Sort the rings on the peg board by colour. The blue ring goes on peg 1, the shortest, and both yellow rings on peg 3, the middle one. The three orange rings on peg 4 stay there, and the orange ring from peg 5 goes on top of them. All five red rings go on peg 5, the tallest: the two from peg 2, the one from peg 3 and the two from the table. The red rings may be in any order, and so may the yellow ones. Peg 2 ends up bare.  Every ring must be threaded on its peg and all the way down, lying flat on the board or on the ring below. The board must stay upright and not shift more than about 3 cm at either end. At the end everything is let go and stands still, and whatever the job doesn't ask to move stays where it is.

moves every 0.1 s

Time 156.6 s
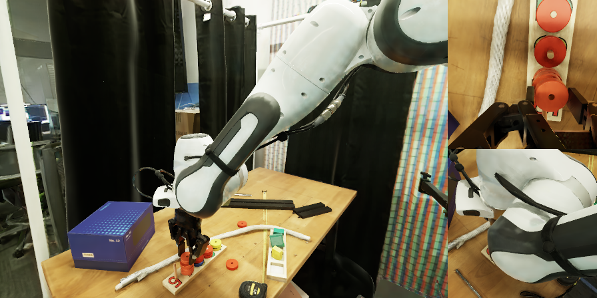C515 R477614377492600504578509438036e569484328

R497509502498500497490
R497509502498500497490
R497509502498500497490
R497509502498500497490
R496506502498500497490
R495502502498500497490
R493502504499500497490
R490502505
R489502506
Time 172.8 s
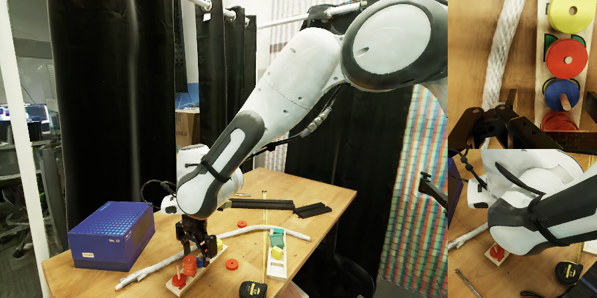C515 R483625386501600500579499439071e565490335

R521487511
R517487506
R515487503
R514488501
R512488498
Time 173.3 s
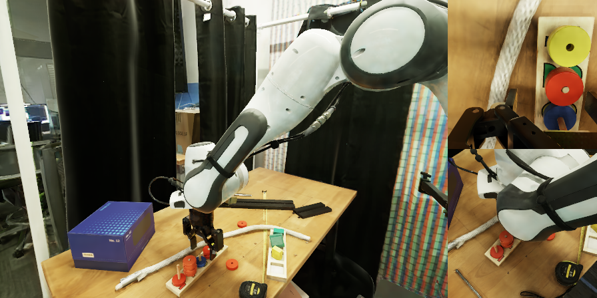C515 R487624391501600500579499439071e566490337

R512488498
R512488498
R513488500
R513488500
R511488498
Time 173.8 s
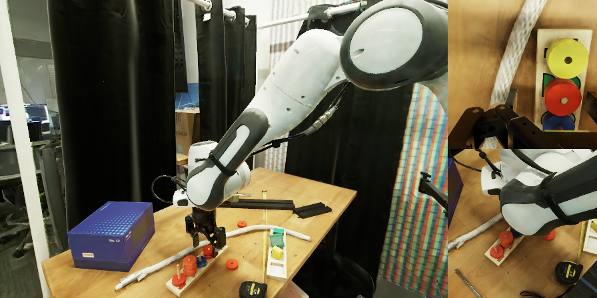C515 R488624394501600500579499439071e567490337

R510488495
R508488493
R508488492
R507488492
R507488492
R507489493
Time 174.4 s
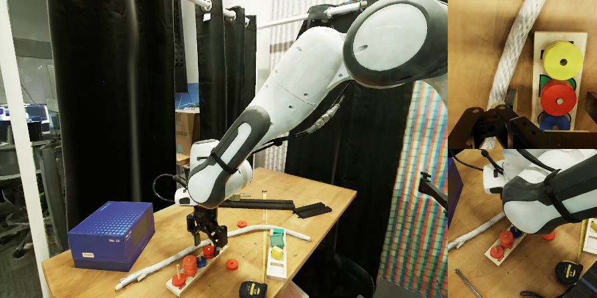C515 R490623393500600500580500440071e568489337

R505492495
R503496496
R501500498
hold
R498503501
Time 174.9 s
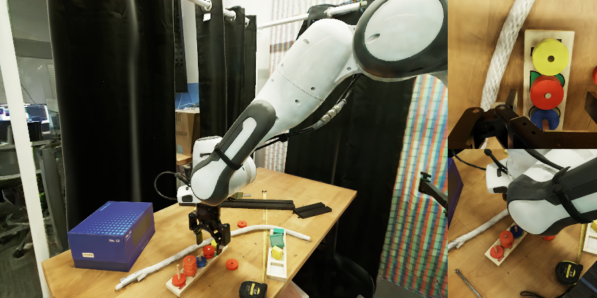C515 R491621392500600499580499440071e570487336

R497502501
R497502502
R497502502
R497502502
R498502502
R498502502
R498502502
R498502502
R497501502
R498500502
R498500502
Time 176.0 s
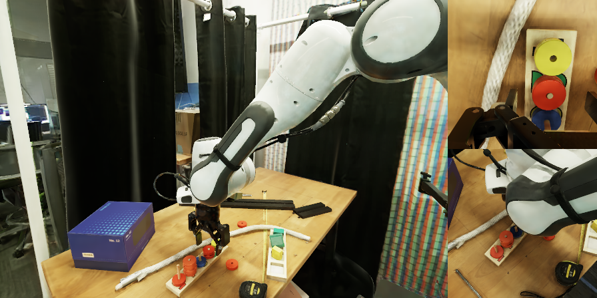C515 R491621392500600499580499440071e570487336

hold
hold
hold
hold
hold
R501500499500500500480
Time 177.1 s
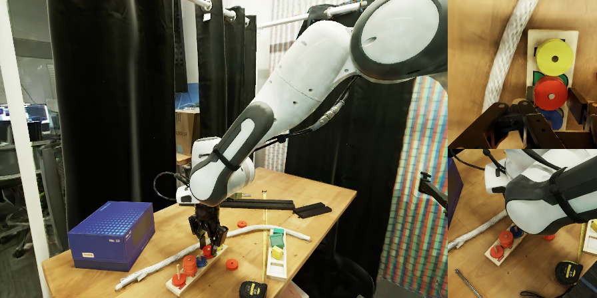C515 R491621392500600499580500440036e570487336

R502496499500500499489
R503493498499500499489
R503483498499500499489
R503473498
R503465498
R503460497
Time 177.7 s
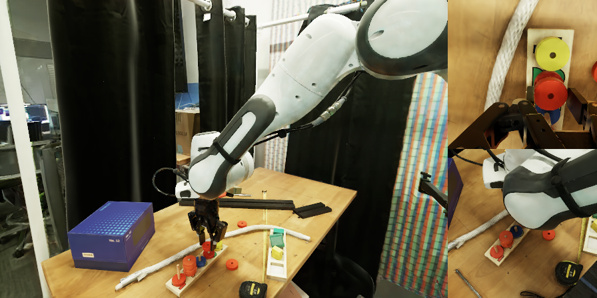C515 R490616392500600499580499440036e571486334

R499464491500500500490
R495470484501500501490
R487481472502500502490
R482489463502501503490
R482494461502501504490
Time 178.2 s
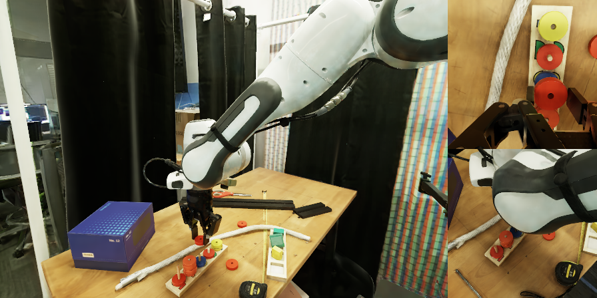C515 R485608386498600500581502442036e573482330

R481496461503502505490
R481496463503502506490
R483496465503502506490
R488495474503502505490
R491495478503502504490
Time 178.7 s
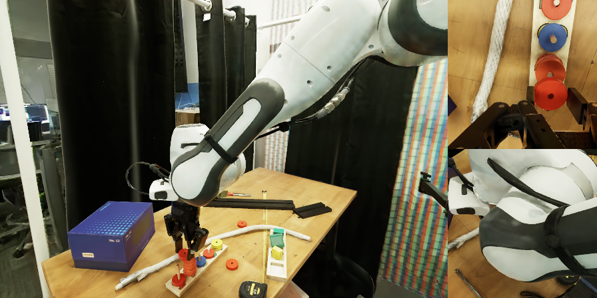C515 R476609373492600502581507442036e572482326

R493494482503502503490
R494494483503502503490
R497495487503502502490
R500498492503502502490
R502501496502502501490
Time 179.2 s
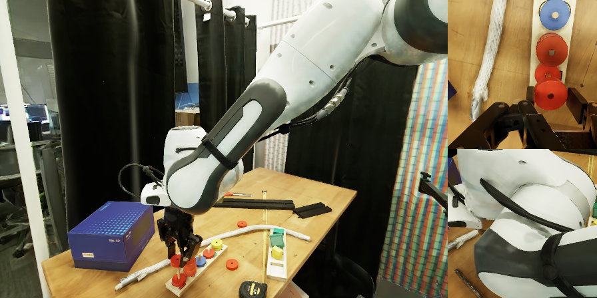C515 R473609368490599503581510442036e571482324

R504503498
R503505499
R502507500
R501508500
R501509500
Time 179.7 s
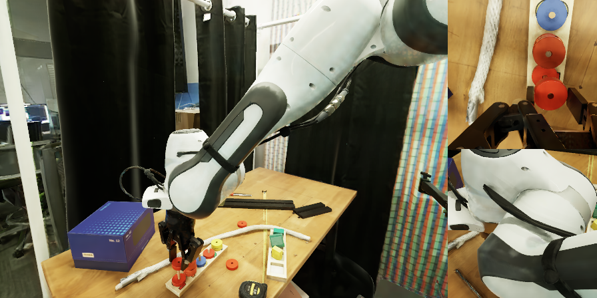C515 R473611367490599503581509442036e571482325

R500506501
R500504501
R500503501
R500503501
R500503501
R500503501
R501503500
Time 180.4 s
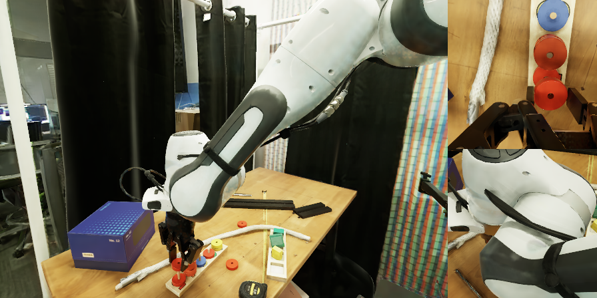C515 R473611367490599504580511441036e571482325

R501503499
R502503499
R502503499
R503503499
R500502500
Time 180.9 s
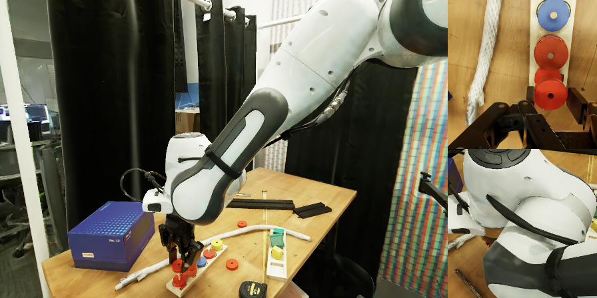C515 R474612367490599504580511441036e570482325

R496500502
R494497504
R492496505
R492495505
R491495505
R491495505
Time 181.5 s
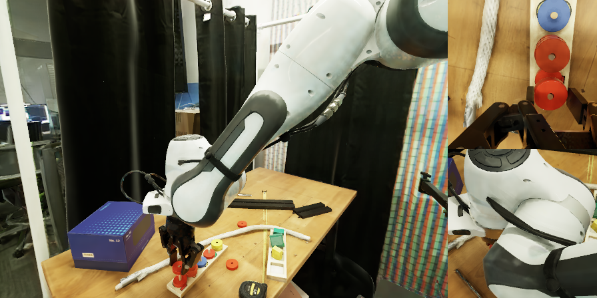C515 R473613367490599504580511441036e570483325

R491495505
R491495505
R492496505
R494498504
R497499502
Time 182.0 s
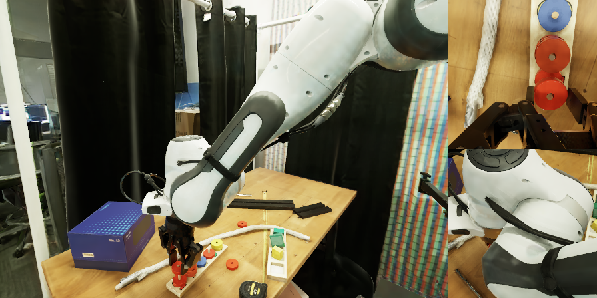C515 R473614367490599504580511441036e569483326

R497502502
R496504502500499498490
R496506503499499497490
R496506503498500496490
R495506503498500496490
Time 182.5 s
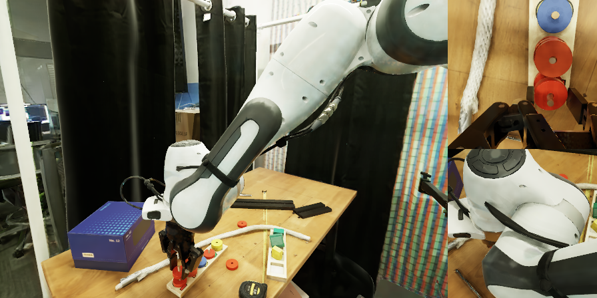C515 R473617367492600504580509441036e568485326

R495506503498500495490
R495506503498500495490
R495505503498500494490
R495503503498500495490
R494502503498500495490
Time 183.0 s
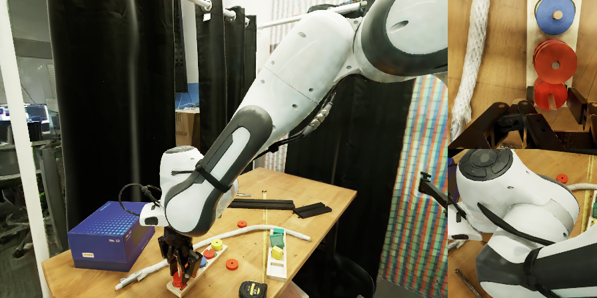C515 R473621367496600502581504441036e565487328

R495503503498500495490
R495503503498500496490
R495503503499500497490
R495503503
R495503503
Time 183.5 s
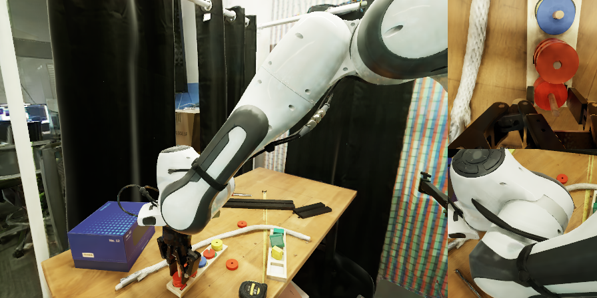C515 R473621367498600501581502441036e564488328

R495503503
R495503503
R495503503
R496503503
R496503503
R496499503499499498514
R496496503499499498512
R496495503499499498535
R496493502499499498527
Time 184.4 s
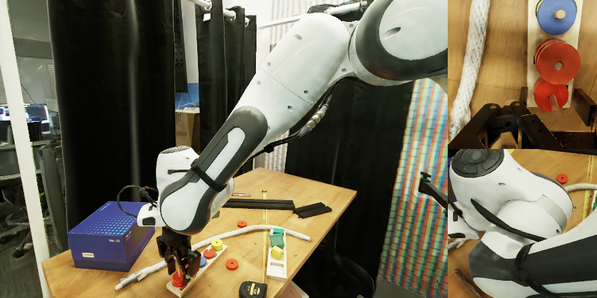C515 R473621367499600500581501441051e564488329

R499493507499499498522
R503494511499499498518
R512496522499499498509
R520498531
R519498528499497498500
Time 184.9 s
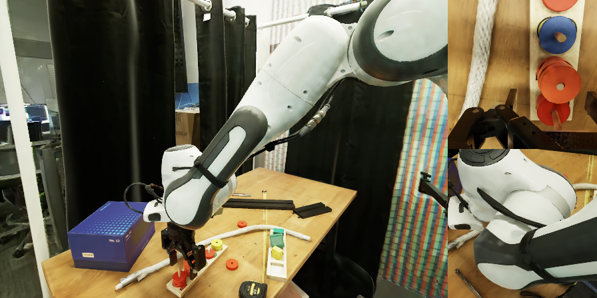C515 R476622373499600500580501439071e565488330

R523499530499496499500
R523500530499496499500
R523500529500496499500
R521499527500497500500
R517499523500497500500
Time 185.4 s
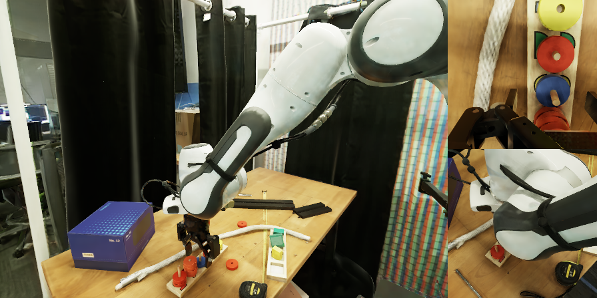C515 R485624384501600500580499440071e567489334

R513498519500497501500
R510497516499496501500
R508497513499496501500
R506497511499497501500
R503496507
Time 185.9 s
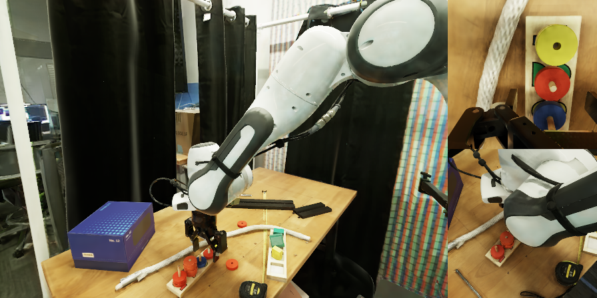C515 R489624389501600500580499441071e568489336

R502496506
R503497507
R504497508499497501500
R504497508
R502496507
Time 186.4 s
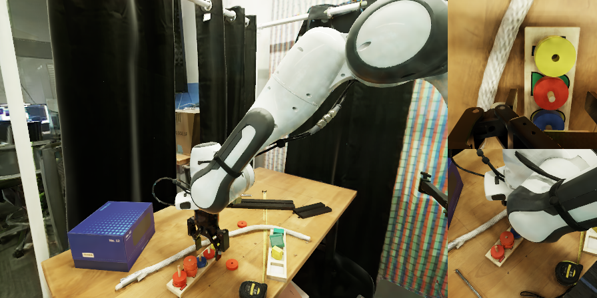C515 R491625391501600500581499441071e569489337

R500496504
R499496503
R499496502
R498496502
R498496502
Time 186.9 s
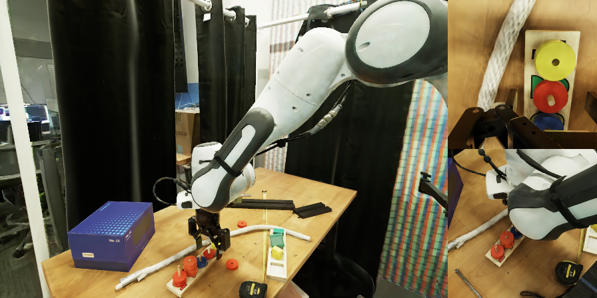C515 R491625392501600500581499442071e569489337

R498496502
R498496501
R498496500
R498497499
R499497499
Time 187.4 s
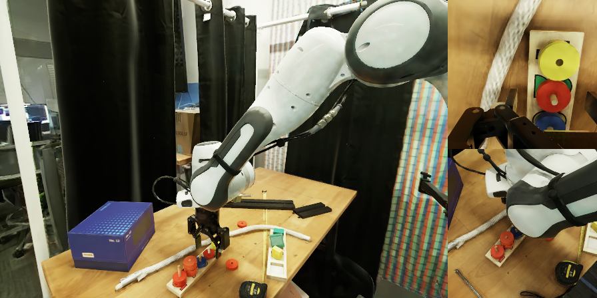C515 R490624392500600500582500443071e569489337

R501498499
R502499499
R502499499
R502500499
R502500499
R502500499
R502500499
R502500499
R502500499
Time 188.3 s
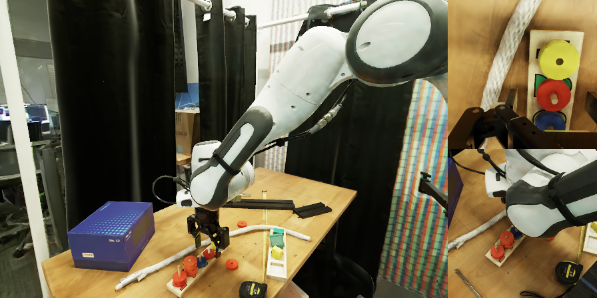C515 R490624392500600500582500443071e569489337

hold
hold
hold
R500500500500501500480
R500500500500501500480
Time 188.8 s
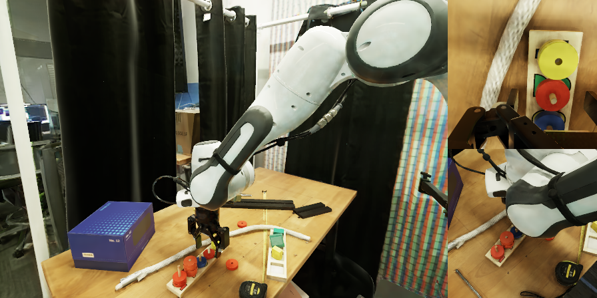C515 R491624392500600499582499443064e569489337

R500500500500501500460
R500500499500500500466
R500500499500500500475
R500500499500500500484
R502496499500500500490
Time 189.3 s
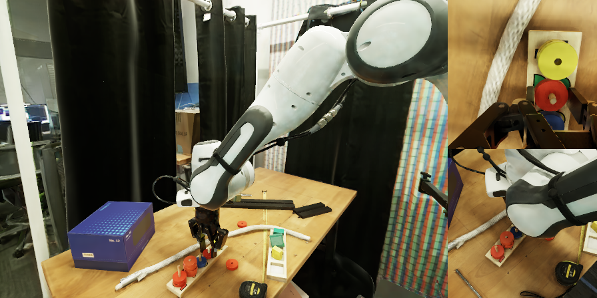C515 R491624392500600499582499443036e569488337

R503493498500500499490
R503482498500500499490
R502473498
R501466499
R501463499
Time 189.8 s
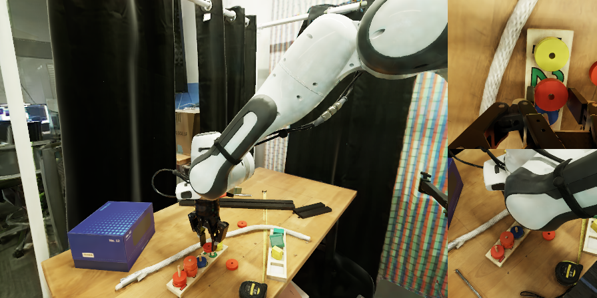C515 R491616392501600499582498443036e572485335

R499467495
R496471492501501501490
R487482480502501503490
R480491469502500504490
R480498467502500504490
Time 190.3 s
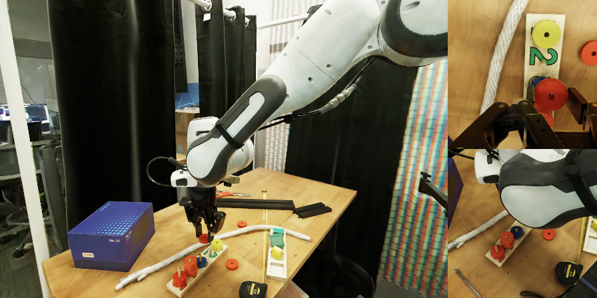C515 R488607386499600499582500443036e575481330

R476501465503500505490
R474501466504500506490
R474501466504501507490
R479500473504500506490
R481500477504500505490
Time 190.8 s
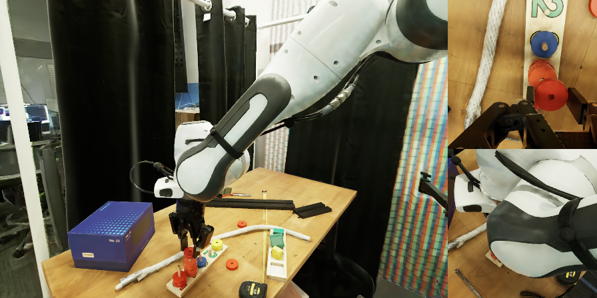C515 R480607373494600501582505443036e574480326

R484499482504500505490
R484499484504500505490
R487500487504500504490
R490502492503500503490
R492505495503500503490
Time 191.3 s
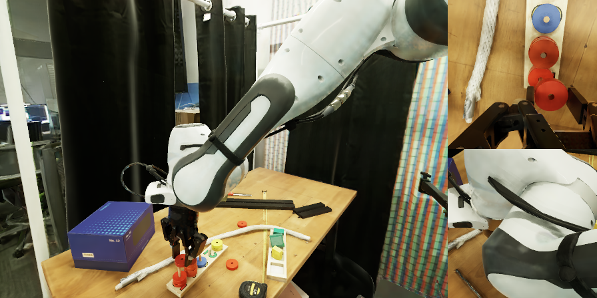C515 R476607367491600502582509443036e574480324

R494507499503500503490
R494510501503500502490
R494511502503500502490
R493510502503499502490
R492511502502499502490
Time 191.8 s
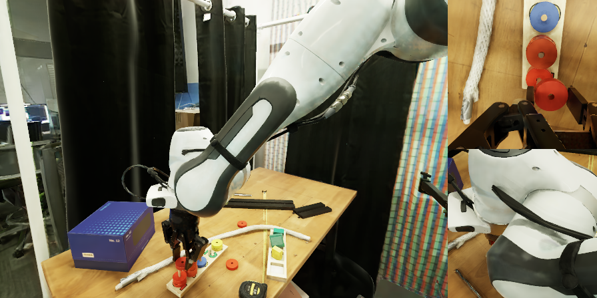C515 R476609366490599503581509442036e574480324

R492512502
R492511503
R492509503502499502490
R491507503502499502490
R491506503502499502490
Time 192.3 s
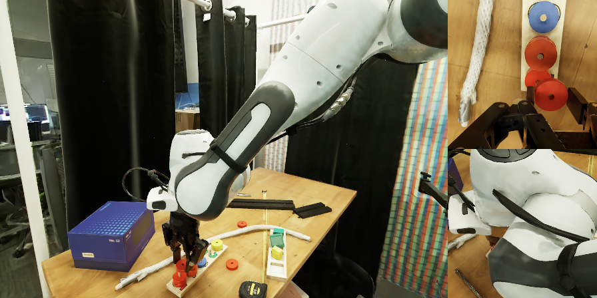C515 R476611366491600503581509442036e573481324

R491505503502499502490
R491505503502499502490
R493505502
R495504502
R496502502
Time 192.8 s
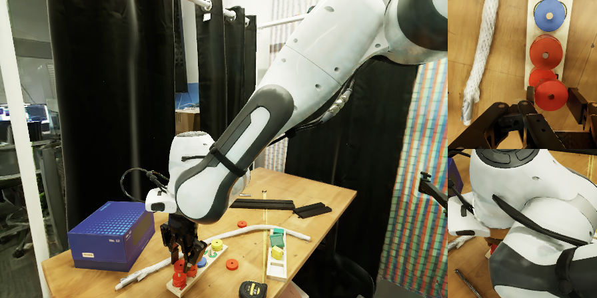C515 R475611366489599504582511444036e572481325

R497503502
R497502502
R498502501
R498502501
R499503501
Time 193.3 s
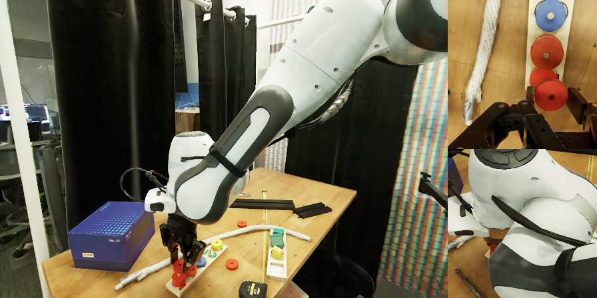C515 R474611366489599504582512443036e572481325

R499503501
R500502501
R501502500
R501502500
R500502501
R499502502
R497502502
R496503503
R496503503
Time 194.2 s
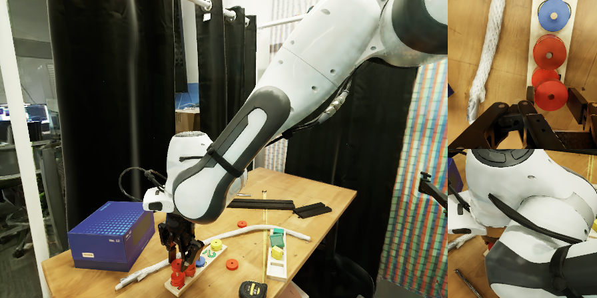C515 R473611367488599505581513443036e571482325

R497503502
R497503502
R498503501
R498500501
R498496502
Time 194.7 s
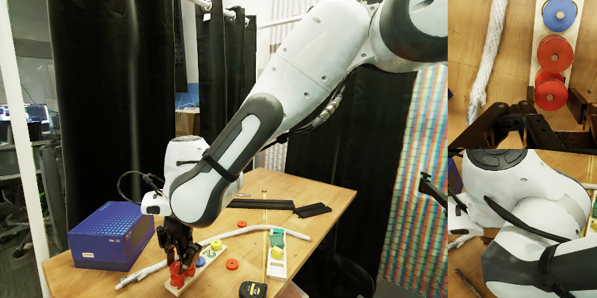C515 R472614368489599504582512443036e569484327

R501495500
R505496498
R505499498500500498490
R505501498499501497490
R504503499499501495490
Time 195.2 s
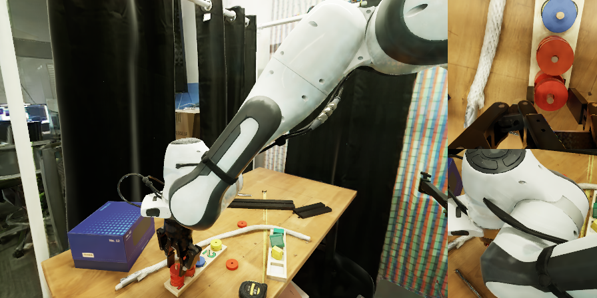C515 R472616368490599504581511443036e568485327

R503503499498501494490
R503500499498500495490
R503499499498500494490
R503500499498501494490
R503501499498501493490
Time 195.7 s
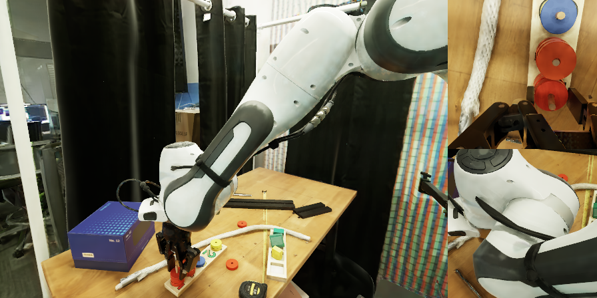C515 R472618368494600502581506442036e566487328

R503504499497501493490
R503503499498500494490
R503503499498500495490
R503503499499500497490
R503503499
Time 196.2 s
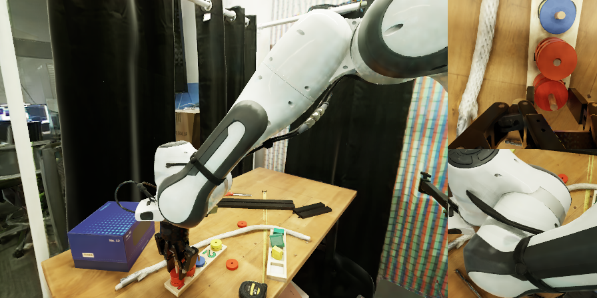C515 R472618368498600500581502442036e565488329

R504503499
R504503499
R504503499
R504503499
R504503499
R504499499500500498514
R504495499500500498513
R504494499500500498535
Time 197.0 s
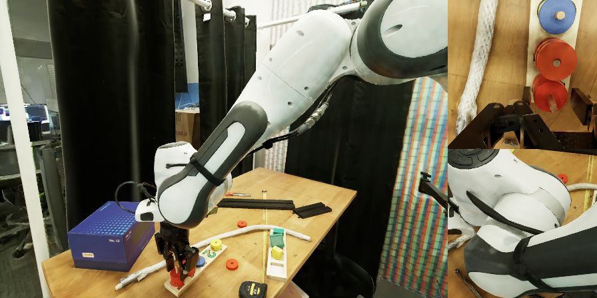C515 R472619368498600500581501442047e565488329

R503491499500500498527
R506491503500500498520
R509493507500500498511
R517498518
R523502526
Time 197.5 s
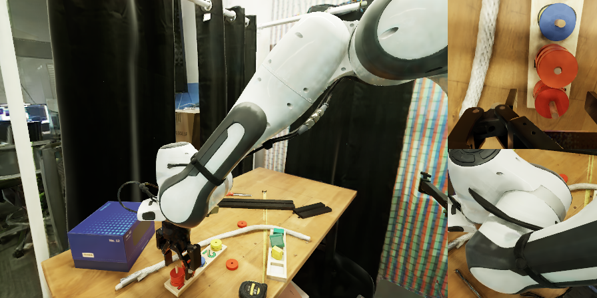C515 R473620370499600500580501440071e564488330

R523503525500500498500
R522503523
R519501519
R516500515
R514499513
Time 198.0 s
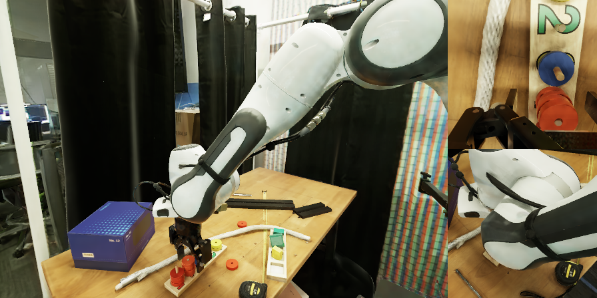C515 R479623379501600500579499438071e565490333

R512498510
R511497508
R509495505
R509495504
R510495505
